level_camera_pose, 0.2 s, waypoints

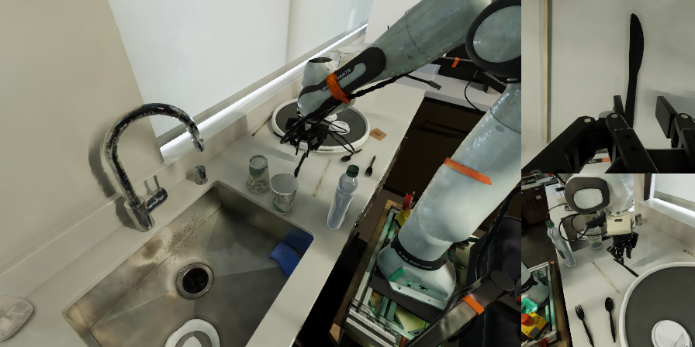R 160 596 751, -4 100 0, -94 -3 35, 36. Camera 824, 0 68 73, 100 0 0
R540649438496600500406497535036

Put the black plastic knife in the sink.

R541651440500600500408500538036
